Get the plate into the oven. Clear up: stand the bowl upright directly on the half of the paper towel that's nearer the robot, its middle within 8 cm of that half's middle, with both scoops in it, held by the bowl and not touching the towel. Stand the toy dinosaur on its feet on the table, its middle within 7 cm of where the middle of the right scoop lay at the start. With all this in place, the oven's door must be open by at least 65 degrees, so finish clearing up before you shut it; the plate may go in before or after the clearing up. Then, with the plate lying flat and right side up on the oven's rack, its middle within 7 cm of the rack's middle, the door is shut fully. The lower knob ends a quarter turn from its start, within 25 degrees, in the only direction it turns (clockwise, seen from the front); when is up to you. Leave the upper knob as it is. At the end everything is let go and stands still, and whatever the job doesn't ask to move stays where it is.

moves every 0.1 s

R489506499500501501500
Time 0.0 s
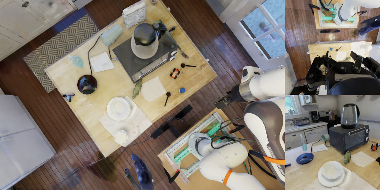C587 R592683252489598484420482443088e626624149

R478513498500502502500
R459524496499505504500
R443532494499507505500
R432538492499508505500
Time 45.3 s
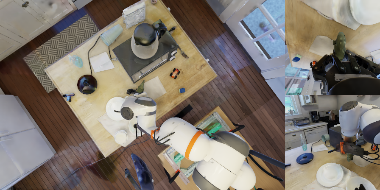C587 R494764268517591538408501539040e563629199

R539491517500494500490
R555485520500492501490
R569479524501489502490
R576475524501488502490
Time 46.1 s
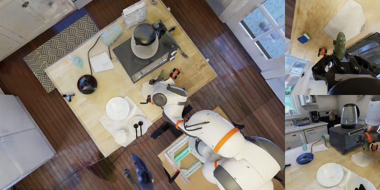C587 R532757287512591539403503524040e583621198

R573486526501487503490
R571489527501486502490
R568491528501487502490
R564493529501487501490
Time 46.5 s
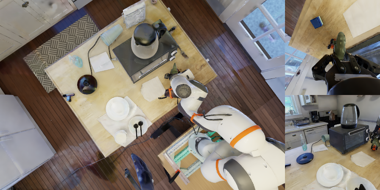C587 R555755297507591540401502512040e591620199

R557494527501488502490
R551496525501489502490
R543497523501490502490
R539499521501491501490
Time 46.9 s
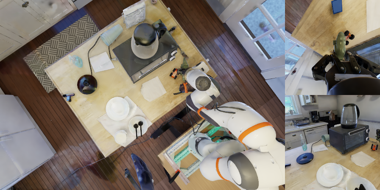C587 R572754305502592540400501503040e595620201

R534501520501492501490
R531501520502492501490
R531501521502492501490
R534501524502492501490
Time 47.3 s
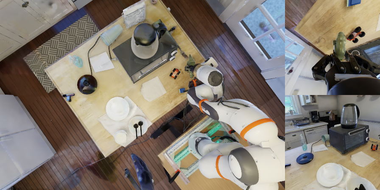C587 R583754310499592540400500497040e596621203

R536503526502492500490
R537506530502492500490
R531517528502494500490
R525528525502495500490
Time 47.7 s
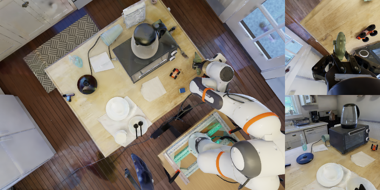C587 R593756315496592539400500491040e599622207

R514539519502496500490
R506546515502498500490
R500542512
R498536512
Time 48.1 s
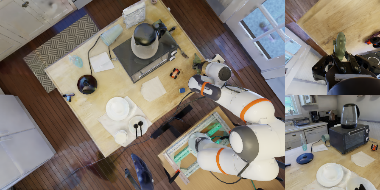C587 R597768317496592539401500488040e601628218

R498526512503499501490
R499518512503500501490
R500508511503500501490
R500502510503500501490
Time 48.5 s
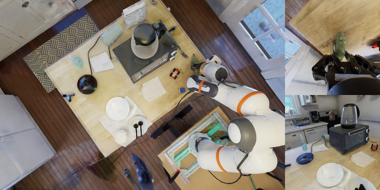C587 R597775318496592539401501488040e602632225

R499500508
R499500507
R499500506
R499500506
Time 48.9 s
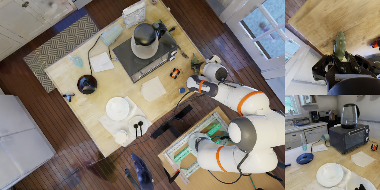C587 R596775319495592539401500488040e602632225

R500500505
R500500504
R500500503
hold
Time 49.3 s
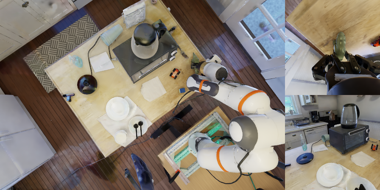C587 R596775320495591541401500488040e603633226

hold
hold
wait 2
R500500499500500499524
R500500499500500499524
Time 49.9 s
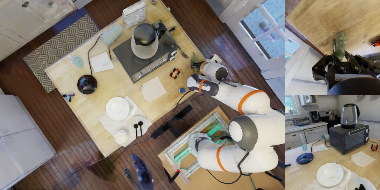C587 R596775320495591541401500488043e603633226

R500500499500500499524
R500499499500500499517
R501499499500500500509
R501499499
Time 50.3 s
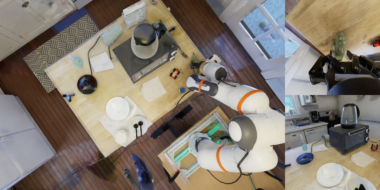C587 R596775320495591541401500487064e603633226

R502486494
R503474488
R499456479499502501500
R494442469497504503500
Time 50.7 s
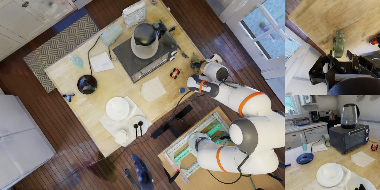C587 R596770320495591542401500487064e602630222

R478435459492509508500
R462433453489513513500
R448436451486517517500
R440440450484520519500
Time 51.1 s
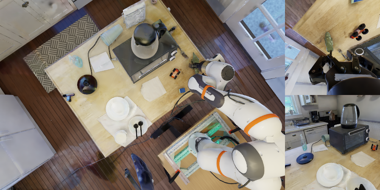C587 R585753312488593535401487500064e599621204

R436445451483521520500
R436448453482522520500
R436451455482523520500
R436451458482523520500
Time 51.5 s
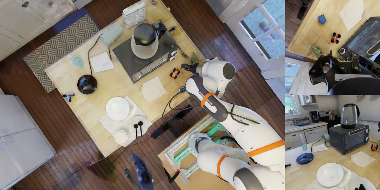C587 R565739301475594523408469524064e597617189

R434454466482523520500
R433456472482523520500
R431463482482523520490
R430470490481523521490
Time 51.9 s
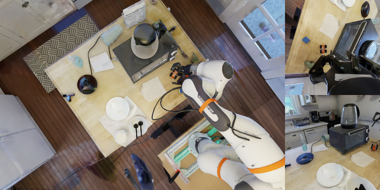C587 R545726295459590517424457548057e597616182

R432479501482521520483
R434487510482520519491
R444496515484516515487
R452501518485513512495
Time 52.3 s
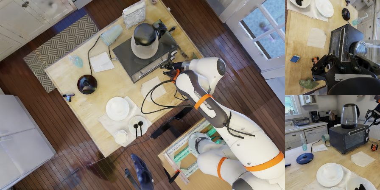C587 R527721297446583514443452567041e595617186

R469503514489509508500
R481503509492506505500
R490501504495503503500
R494499500496502502500
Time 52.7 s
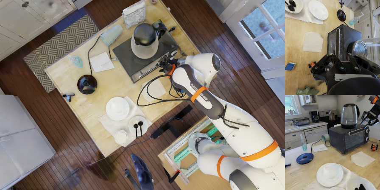C587 R522722300443582512448453572039e594618192

R495498499497502501500
R496497498497502501500
R496498498497501501500
R498499498
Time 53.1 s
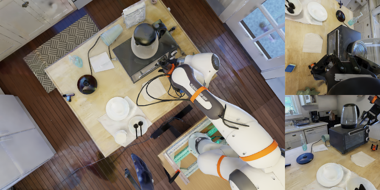C587 R520722300443581511450454573039e593618193

hold
hold
R502501500
hold
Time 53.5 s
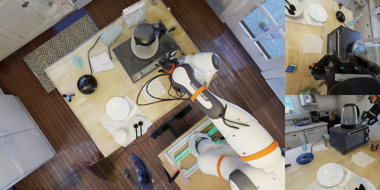C587 R521722299442581511450455574039e594618193

hold
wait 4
R496506502
R492513505
R489518506
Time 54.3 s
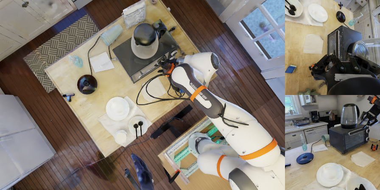C587 R520722299442581510450455574039e593618193

R487521508
R486521508
R486520508
R487519506503501500500
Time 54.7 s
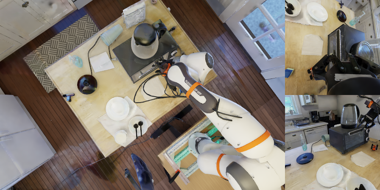C587 R516729300442581508450457575039e592620199

R488517505503501500500
R492512504503501500500
R495507504503500500500
R502505496506500501500
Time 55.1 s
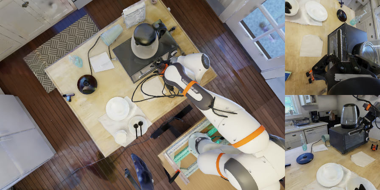C587 R514732300442581508450457575039e591621201

R509504488508500502500
R517508477510501503500
R525511466511501503500
R531512459512501502500
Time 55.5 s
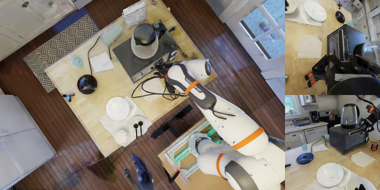C587 R515734297436576514454449573039e591620199

R534514455512500502500
R535519454512500501492
R535522456512500501492
R534525458512501501491
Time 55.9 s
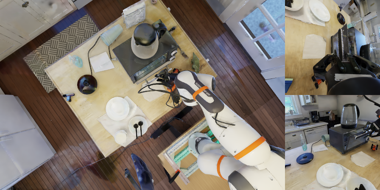C587 R521738288432571520457440568031e592618192

R533527461512501501500
R532530463513501502500
R530532465513500503500
R527535467513500504500
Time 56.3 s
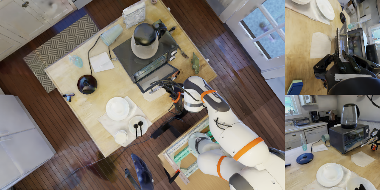C587 R528749277429564529462430561028e593618191

R526539471512500504500
R523542476511500504500
R520544480511500504500
R517543485510500503500
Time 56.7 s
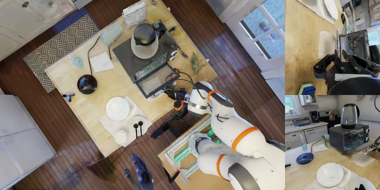C587 R532759271424555535467421552028e593620198

R515542488509500502500
R513537491507500501500
R511533493506500501500
R509528494505500500500
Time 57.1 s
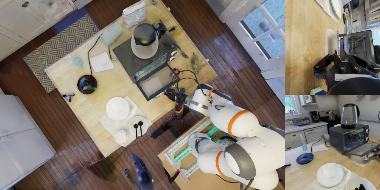C587 R534768268422549539471417547028e593624210

R508524496505500500500
R507517498503501499500
R507512499502501498500
R506507499501500497500
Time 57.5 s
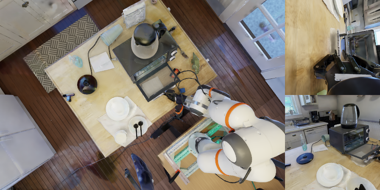C587 R535773268421547540472415545028e593627216

R506504499501500497500
R506503499501500497500
R506503499501500497500
R506503499
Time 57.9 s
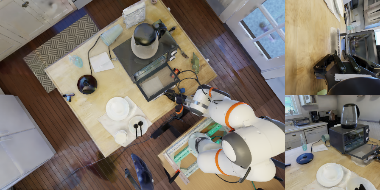C587 R535773268422547541472415544028e593627217

R504502498
R502502497
R501502496
R500501496
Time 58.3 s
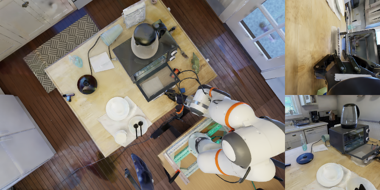C587 R536774268423548541471415544028e593627217

R500500496
R500499497
R500499498
R500498498
R500498498
R500498498
R500498499
R500498499
R500498499
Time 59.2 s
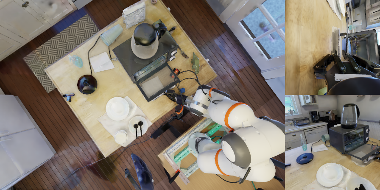C587 R536774267423549540470416544028e593627216

hold
hold
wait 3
R505497492
R511495483
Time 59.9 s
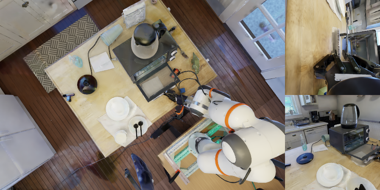C587 R536774267423549540470416544028e593627216

R509483471
R505471462
R486461456503495501500
R467454452504490500500
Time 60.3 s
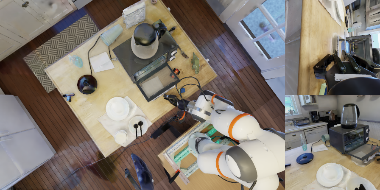C587 R536768257422549539468415542028e594622205

R451462453506482499500
R446474455508476496500
R441489462508473495500
R437501466508471494500
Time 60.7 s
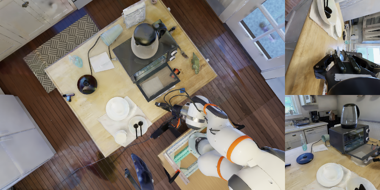C587 R520758244415547525459413526028e591618191

R430512475508472494500
R423520482507475494500
R421529489506479495500
R421535493504482495500
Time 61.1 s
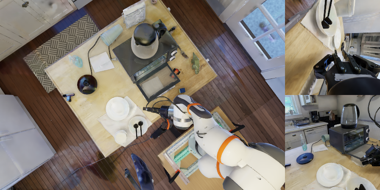C587 R499758237413549509452413507028e586620194

R432537497502486496500
R442536501501489496500
R462531503500493497500
R478526504500496498500
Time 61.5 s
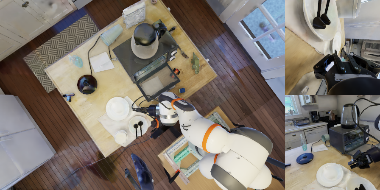C587 R484762236414550502450414500028e578625204

R489521503500497498500
R495517503
R497514503
R497513502
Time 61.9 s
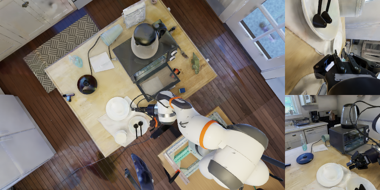C587 R483764237414551501449414500028e576626206

R497512501
R498509501
R499506501
R500502501
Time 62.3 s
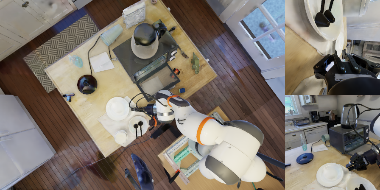C587 R482768237415552500448415499028e575628209

hold
R501497500
R501497500
R501497499
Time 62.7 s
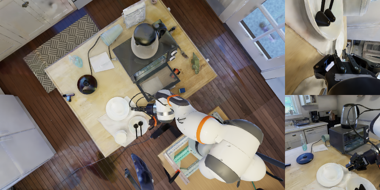C587 R482768237414552500448414499028e575629210

R501497499
R501497499
R501497500
R501497500
R501497500
R497506500
R493515499
R487522499
R482529500
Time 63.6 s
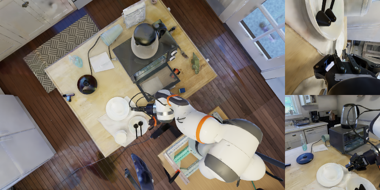C587 R481769237414552499448414498028e574629211

R476529501499499500500
R473527503
R472522505499498500500
R473519505500497499500
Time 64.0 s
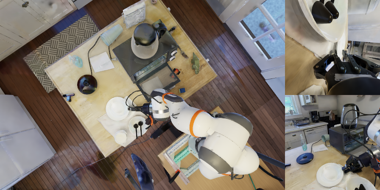C587 R476773237414551497449414498028e570633215

R477516504
R481515502
R487514500
R491513499
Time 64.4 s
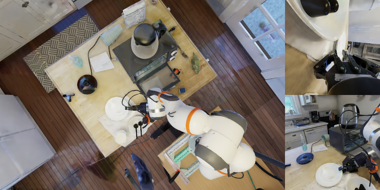C587 R471774238414551496449414496028e568636217

R494512499
R495511500
R496511500499500500472
R495510500498500500472
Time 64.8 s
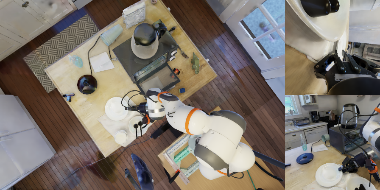C587 R470774238415552496448415495021e567636217

R495509500498500500475
R495509500498500501484
R495508501498500501493
R495508501
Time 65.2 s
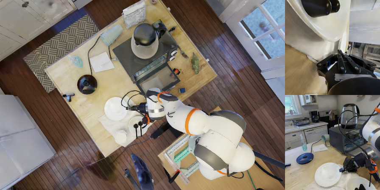C587 R471775237415552496448415495004e567636217

R495508501
R495508501
R495499501498500503497
R495490501498500506497
R496478503498502510497
R497465505498503513497
R499458509498504515497
R504455511498506514497
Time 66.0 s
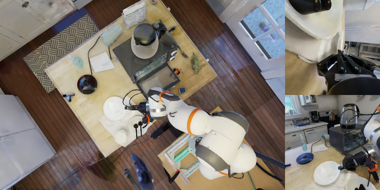C587 R469770238411546496454411496003e568635217

R507463509498505510497
R508472504498504507497
R507479501498503505497
R506483498498503504497
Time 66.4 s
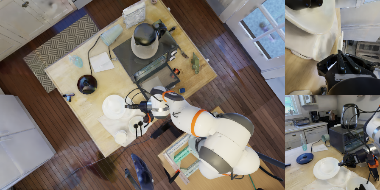C587 R469765241409541498459409498003e571633215

R506485499498503504498
R505486499499503504497
R505487500499503503497
R504491501
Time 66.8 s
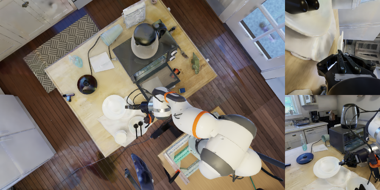C587 R470762240408539499461408499003e572632214

R502494501
R501498501
hold
R499502500
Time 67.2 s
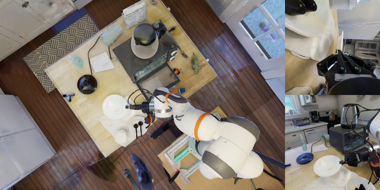C587 R471760240407538500462407500003e573630212

R498503500
R498503500
R498502500
R498502500
R498502500
R498502500
R498502500
R510499502500502500498
R522496504500505501498
R543490507500510501498
R562482510501513501498
R578474511503516501498
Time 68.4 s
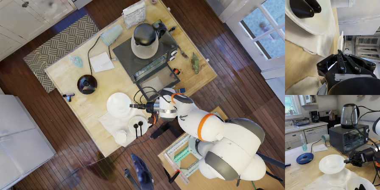C587 R480761243408538508463407507003e577628210

R587467511504517501498
R590466514504518501498
R590466516504518501498
R586469524503518501498
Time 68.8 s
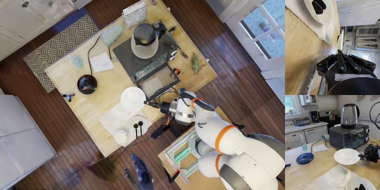C587 R505755250411537526464407511003e587621199

R582473530502518502498
R575478539502516502498
R569483545502514502498
R553489553501511502498
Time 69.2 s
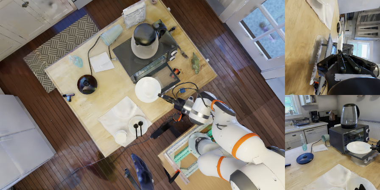C587 R528750263417536543468407516003e594618192

R538493560501509502498
R514497564500505501498
R496501567500502500498
R480507565
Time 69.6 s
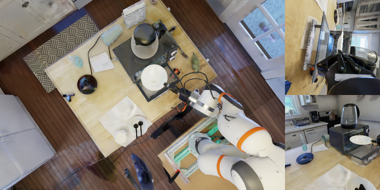C587 R534746281420532551473405516003e596619198

R472513564498498498498
R468516562497498497498
R464517560497498497498
R465517555497498497498
